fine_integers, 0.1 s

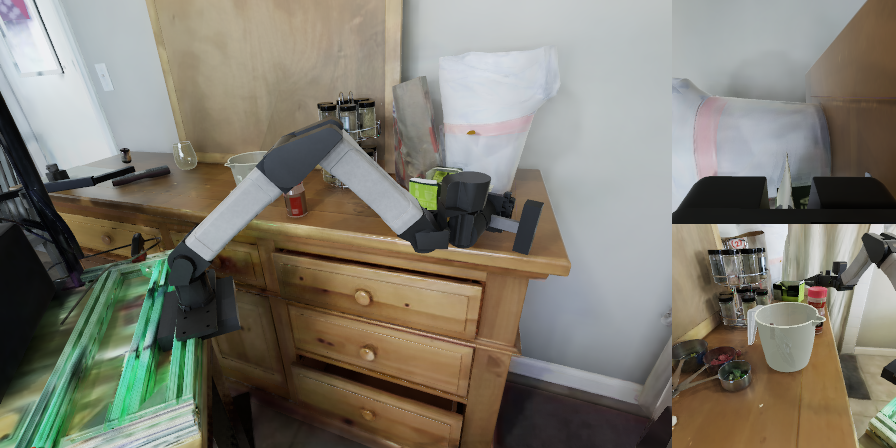R 596 -58 71, 85 53 -1, -4 3 -100, 4. Camera 119 -593 355, 26 85 -46, 94 -33 -8
59624,-5823,7101,-14095,8275,-7496,367

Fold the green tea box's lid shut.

59476,-5839,7127,-14369,8010,-7973,0
